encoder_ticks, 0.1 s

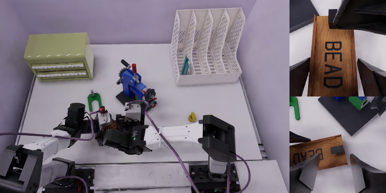R joints 79 103 71 -35 56 67, 195 49 112, 86 5 -52, 2 -100 -7, 59. L joints -15 67 16 8 53 38, 196 123 56, 19 -89 -41, -98 -21 0, 86. Camera -165 16 952, 51 -4 -86, -4 -100 2
2942,3219,2855,1653,2687,2815,59,1875,2815,2227,2138,2656,2477,86

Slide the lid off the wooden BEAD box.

2942,3219,2855,1653,2687,2815,60,1873,2813,2226,2135,2649,2471,86
